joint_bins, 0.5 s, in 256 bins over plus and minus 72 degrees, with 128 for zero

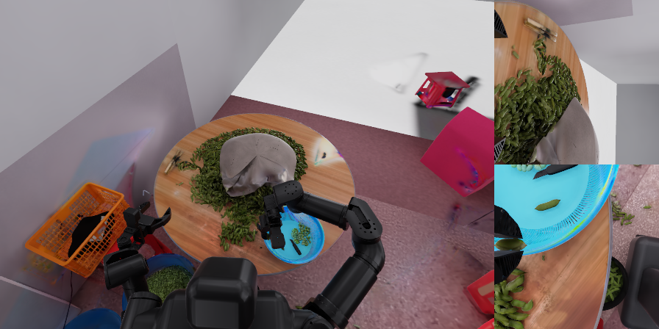R joints 70 -136 -68 -105 5 -42 71, 380 -138 132, -1 1 -100, -19 98 1, 13. L joints -2 11 28 -148 -1 70 -45, 475 332 228, 93 -25 -25, -26 -96 -1, 94. Camera -78 -67 1147, 65 2 -76, 2 -100 -1

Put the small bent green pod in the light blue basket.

145 126 127 156 157 110 105 23 128 128 128 128 128 128 128 255
